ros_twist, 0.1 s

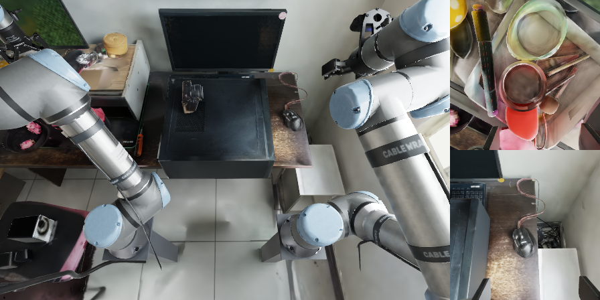R 379 -382 431, 49 -1 -87, -1 -100 1, 88. L 610 701 284, 0 -3 -100, 54 -84 2, 84. Camera -143 -40 926, 49 0 -87, -1 -100 0

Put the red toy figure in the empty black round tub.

right_twist: {linear: {x: 0.000, y: 0.000, z: 0.000}, angular: {x: 0.00, y: 0.00, z: 0.00}}
right_gripper: {position: 0.088}
left_twist: {linear: {x: 0.001, y: -0.001, z: -0.083}, angular: {x: 0.00, y: 0.00, z: 0.00}}
left_gripper: {position: 0.084}
